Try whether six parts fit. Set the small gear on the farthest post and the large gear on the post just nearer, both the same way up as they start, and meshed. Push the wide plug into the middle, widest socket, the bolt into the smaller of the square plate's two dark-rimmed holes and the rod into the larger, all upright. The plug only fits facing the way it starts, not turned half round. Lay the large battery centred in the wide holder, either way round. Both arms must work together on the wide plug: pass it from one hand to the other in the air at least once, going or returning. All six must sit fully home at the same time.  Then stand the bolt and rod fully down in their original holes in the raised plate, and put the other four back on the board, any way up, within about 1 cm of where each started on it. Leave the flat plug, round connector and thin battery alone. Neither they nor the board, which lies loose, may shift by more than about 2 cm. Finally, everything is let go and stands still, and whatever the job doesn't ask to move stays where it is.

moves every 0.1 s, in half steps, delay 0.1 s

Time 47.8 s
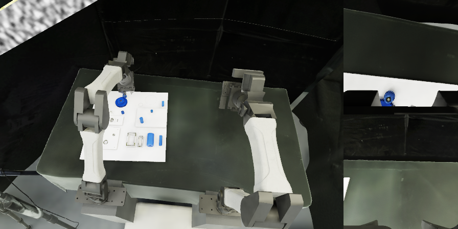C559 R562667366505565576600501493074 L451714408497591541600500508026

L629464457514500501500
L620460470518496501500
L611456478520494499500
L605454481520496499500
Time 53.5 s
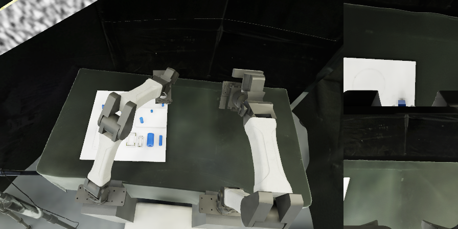C559 R562667366505565576600501493074 L493719399498587549600500505026

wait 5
L502486496
L504474494500504500500
L491456485
L478438477500508500500
L454444471500506500500
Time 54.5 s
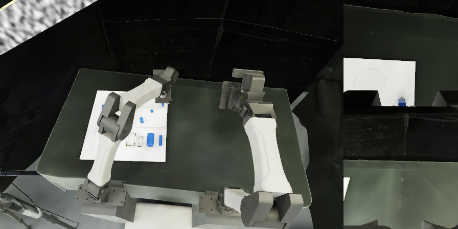C559 R562667366505565576600501493074 L493717399498587549600500504026

L428464467
L417494466496504504500
L426512473494504504500
L455514481496506502500
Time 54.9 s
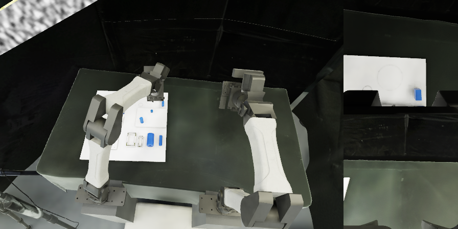C559 R562667366505565576600501493074 L482709395499587550600499504026

L477506490500506500500
L494500494502506498500
L498498496
L498500496
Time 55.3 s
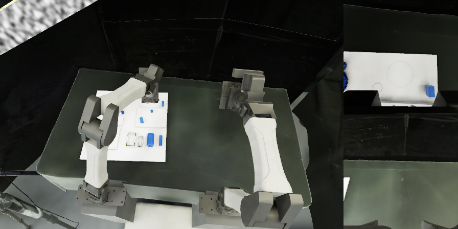C559 R562667366505565576600501493074 L478710393499587549600500503026

L498504494
L495506492
L495506492
L496504494
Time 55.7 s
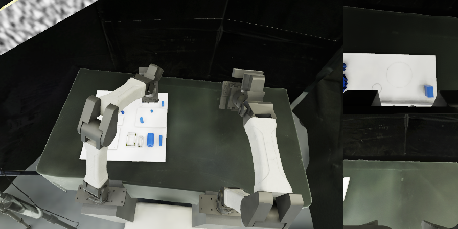C559 R562667366505565576600501493074 L478710393499587549600500502026

hold
hold
hold
hold
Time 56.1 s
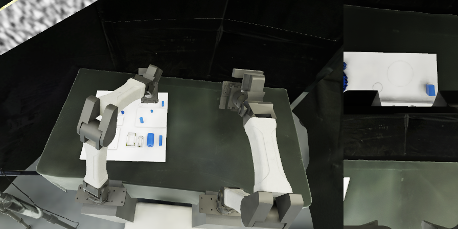C559 R562667366505565576600501493074 L478710393500587549600500501026

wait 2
L510502503
L519502507500498502500
L537504516500496502500
L550506525500494502500
L560516526498492502500
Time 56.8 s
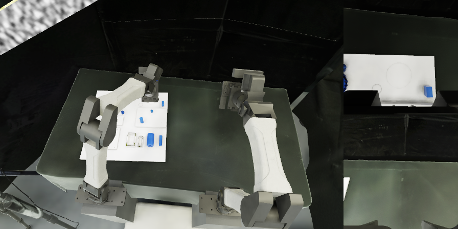C559 R562667366505565576600501493074 L480708395501586551600498502026

L557530514492490507500
L542540505489490509500
L532540504489490509500
L520544499491490509500
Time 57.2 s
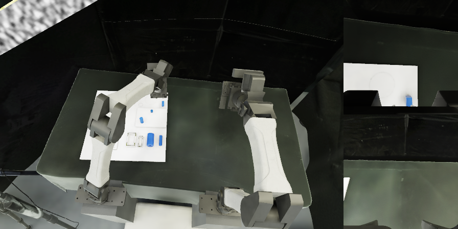C559 R562667366505565576600501493074 L489707400501585553600497503026

L514548497493492509500
L510556493493494509500
L508560493493494509500
L506560496494496506500
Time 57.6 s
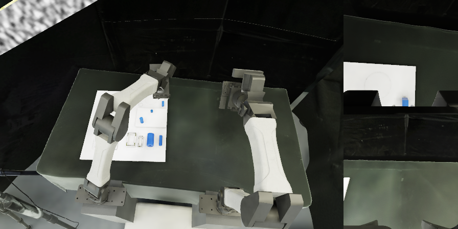C559 R562667366505565576600501493074 L491710400499586551600498505026

L506560496494496506500
L506558496494496506500
L506554496494496506500
L504550496494496506500
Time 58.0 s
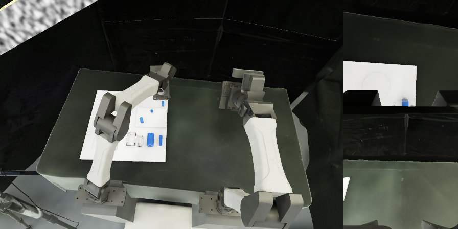C559 R562667366505565576600501493074 L491713400499586551600498506026

L504546494494498506500
L504544494494498506500
L501544492494498506500
L501544492494498506500
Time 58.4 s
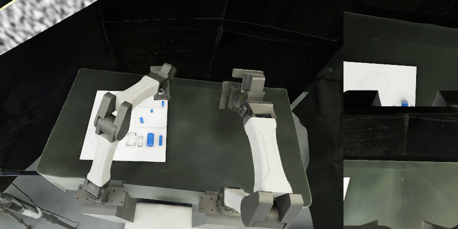C559 R562667366505565576600501493074 L491714401499586551600497506026

L501538490494498506500
L501524492496498504500
L502506498
L500494502
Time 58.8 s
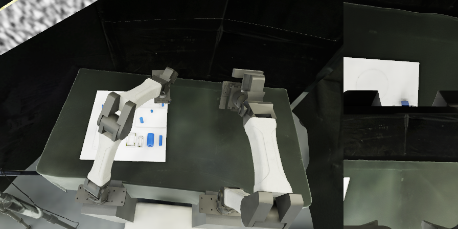C559 R562667366505565576600501493074 L492720399496587549600501506026

L498494504
L500494502
L500494502
L500494502
L500494502
L500494502
L500494502
L500494502
L500494502
L500494502
L500494502
L500494502
L500494502
L500494502
L500494502
L500496502
L500496502500500500474
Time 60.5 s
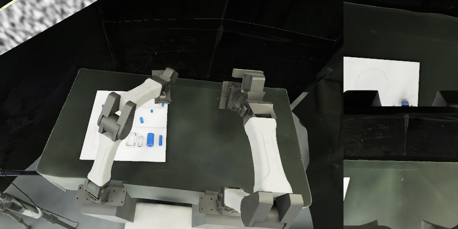C559 R562667366505565576600501493074 L492720399496587549600501507026

L502494502500500500474
L502496502500500500488
L500498500500500500490
L498502496498500500490
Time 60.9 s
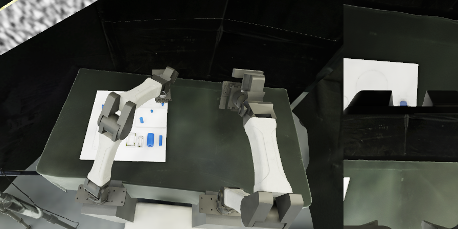C559 R562667366505565576600501493074 L492719400496587550600500507010

L498504496498500502490
L498488496
L498472496
L496436498
L494406498
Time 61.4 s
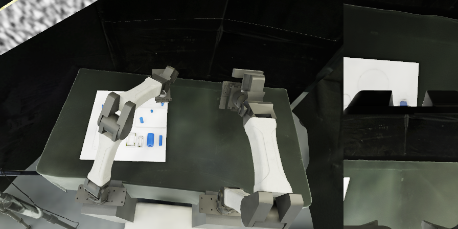C559 R562667366505565576600501493074 L492717399496587548600501507010

L467406486500500496490
L438414470498502494490
L409450454492504495490
L390488449488506495490
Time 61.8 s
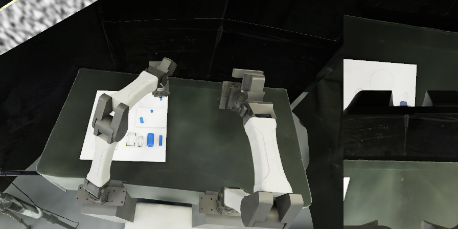C559 R562667366505565576600501493074 L488703398498587550600498507010

L384516446484508495490
L390526445485512491490
L392518449491514489490
L393508455495516486490
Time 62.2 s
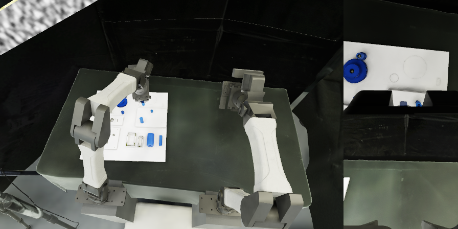C559 R562667366505565576600501493074 L466705388498591541600498509010

L395502459499516484490
L397502463499516486490
L407508462497518486490
L417512464497518488490
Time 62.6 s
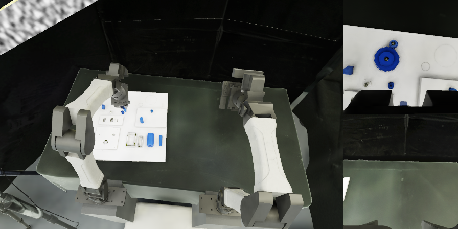C559 R562667366505565576600501493074 L446705381503593537599493509010

L432520467497518488490
L444526468497518490490
L467534480499516492490
L487540489502514496490
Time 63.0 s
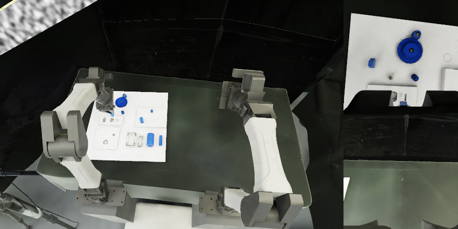C559 R562667366505565576600501493074 L432708375508594533599489507010

L498540498504512496490
L500540504506510496490
L500536506506506498490
L500534506504506498490
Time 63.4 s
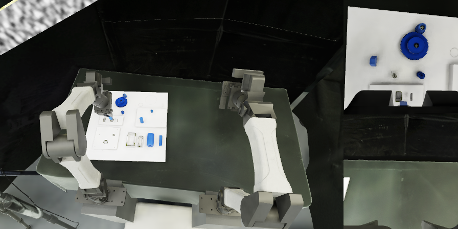C559 R562667366505565576600501493074 L431712374510594533599488503010

L498528504
L498524504
L500524500
L502526496
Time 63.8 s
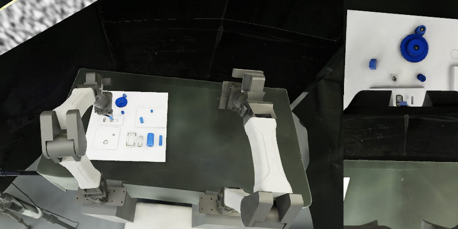C559 R562667366505565576600501493074 L431713375510593535599488502010

L502526496
L502526494
L502522494
L500512498
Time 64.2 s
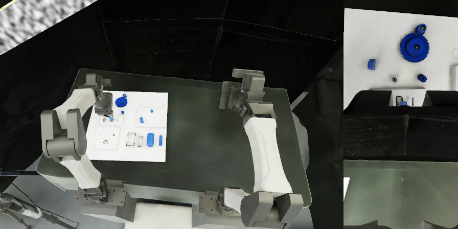C559 R562667366505565576600501493074 L431715374511593534599488501010

hold
hold
hold
hold
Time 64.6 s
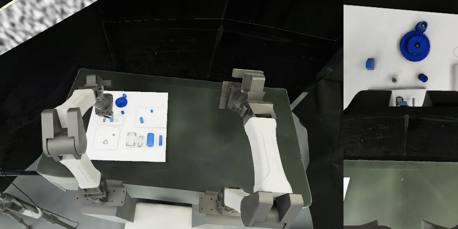C559 R562667366505565576600501493074 L431716374512593534599487500010

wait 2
L498500500
L496502500
L494502500
L494502500498498500490
L496502500
hold
